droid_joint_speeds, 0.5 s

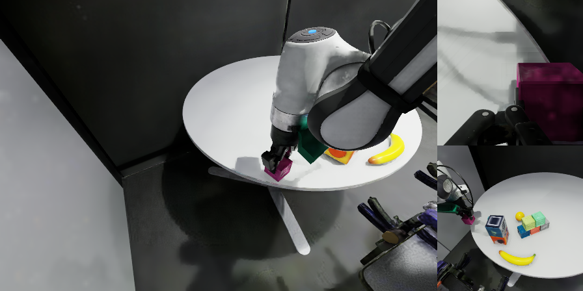R joints 22 36 4 -127 -10 164 22, 478 246 72, 2 0 -100, -24 97 -1, 48. Camera 217 516 524, 66 -24 -71, -42 -90 -8

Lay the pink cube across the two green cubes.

[-0.07, -0.51, -0.05, -0.11, 0.20, -0.39, 0.11, 0.91]
